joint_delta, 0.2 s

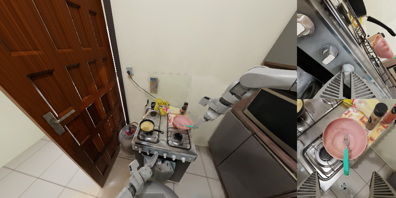R joints 73 -82 -129 -113 80 -66 12, 485 -348 178, 23 16 -96, 57 -82 0, 119. L joints 80 16 25 -86 -56 -7 -25, 374 -33 -53, 77 -59 -22, -17 -53 83, 15. Base. Camera 51 25 665, 85 -1 -53, 0 -100 0

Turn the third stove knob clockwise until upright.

R500500500500500500500501 L492506514511574448514498 B500500500
